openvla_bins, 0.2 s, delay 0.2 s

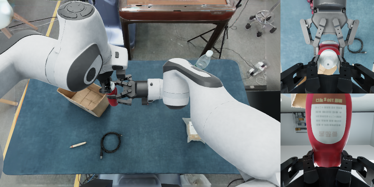R -124 -15 633, -100 2 -1, 2 92 -39, 49. L -124 -35 589, 0 39 92, 3 92 -39, 37. Camera 883, 0 -39 -92

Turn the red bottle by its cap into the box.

128 128 128 128 129 128 254 128 128 128 128 128 128 0
